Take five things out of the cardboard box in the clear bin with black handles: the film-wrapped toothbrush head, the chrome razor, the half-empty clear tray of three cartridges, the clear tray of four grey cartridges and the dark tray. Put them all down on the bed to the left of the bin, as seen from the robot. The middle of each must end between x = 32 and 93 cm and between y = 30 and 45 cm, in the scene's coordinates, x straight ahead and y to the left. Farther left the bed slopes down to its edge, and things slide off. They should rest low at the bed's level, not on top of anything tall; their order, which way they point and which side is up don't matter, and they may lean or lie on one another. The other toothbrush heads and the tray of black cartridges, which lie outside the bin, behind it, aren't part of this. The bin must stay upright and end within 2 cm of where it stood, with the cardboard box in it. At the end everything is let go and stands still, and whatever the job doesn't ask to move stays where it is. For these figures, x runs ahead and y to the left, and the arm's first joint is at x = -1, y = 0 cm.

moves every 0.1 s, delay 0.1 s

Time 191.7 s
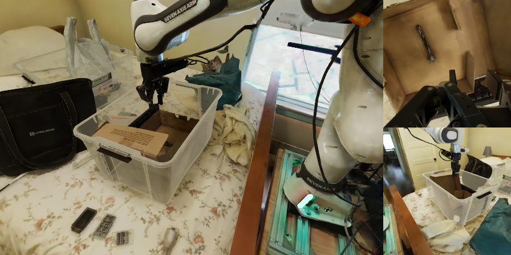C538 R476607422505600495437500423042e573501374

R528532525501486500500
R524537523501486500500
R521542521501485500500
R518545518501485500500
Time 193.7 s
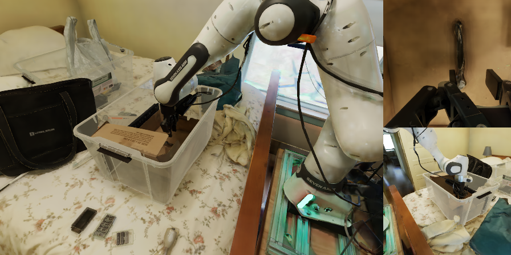C538 R490655437509600496461500408042e560516386

R500510502500498502500
R500508502500498502500
R500505502
R500502502
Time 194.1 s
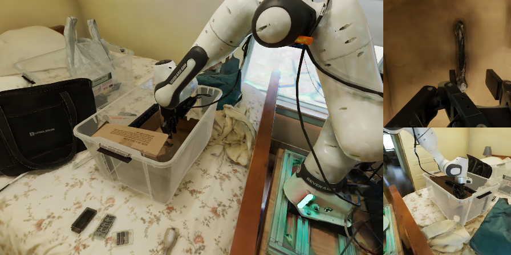C538 R490657437509600497461500408042e560517387

R500501502
hold
hold
hold
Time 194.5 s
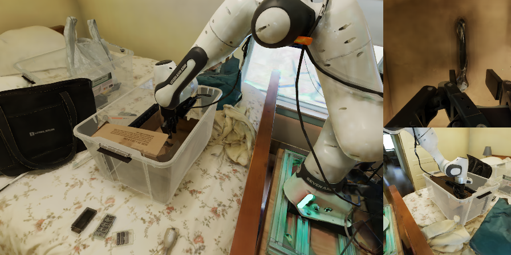C538 R489657438508600497463500407042e560518387

R501501498
R502500498
R502500498
R502500498
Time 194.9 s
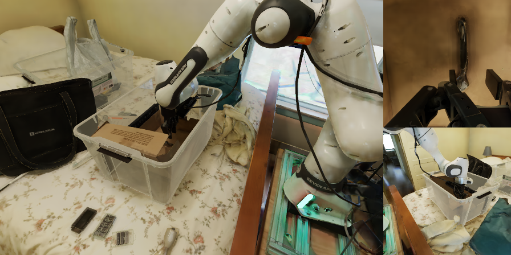C538 R489658438508600497463500407042e560518387

R502499498
R501499499
R501498499
R501498500
R501498500
R501498500
R501498500
R501498500
R501498500
R501498500
R501498500
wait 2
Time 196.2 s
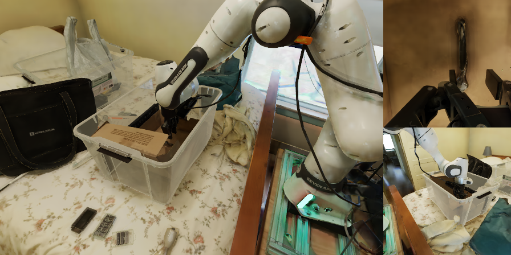C538 R490658437507600496463499407042e560517387

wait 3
R501512500
R502523499
R502532499500501500500
R500536500
